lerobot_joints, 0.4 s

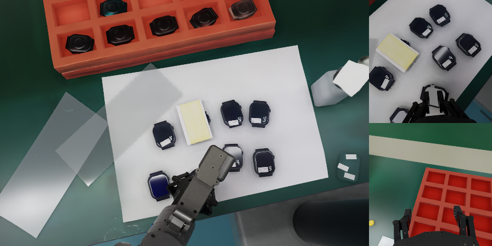R joints -5 17 22 -116 -8 56 48, 469 -319 211, 78 25 -58, 29 -96 -2, 72. L joints 80 44 -36 -119 -19 7 -36, 162 358 52, 42 -39 -82, -69 -72 -2, 15. Camera 120 403 768, 21 -5 -98, -20 -98 1
{"right_j1.pos": -5.4, "right_j2.pos": 17.0, "right_j3.pos": 22.1, "right_j4.pos": -115.5, "right_j5.pos": -8.4, "right_j6.pos": 55.7, "right_j7.pos": 48.2, "right_grip.pos": 100, "left_j1.pos": 80.1, "left_j2.pos": 44.3, "left_j3.pos": -35.9, "left_j4.pos": -118.7, "left_j5.pos": -18.8, "left_j6.pos": 7.2, "left_j7.pos": -36.3, "left_grip.pos": 20}

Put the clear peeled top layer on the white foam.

{"right_j1.pos": -5.4, "right_j2.pos": 17.0, "right_j3.pos": 22.1, "right_j4.pos": -115.5, "right_j5.pos": -8.4, "right_j6.pos": 55.7, "right_j7.pos": 48.2, "right_grip.pos": 100, "left_j1.pos": 74.7, "left_j2.pos": 51.6, "left_j3.pos": -37.6, "left_j4.pos": -113.3, "left_j5.pos": -12.9, "left_j6.pos": 2.0, "left_j7.pos": -50.6, "left_grip.pos": 19}
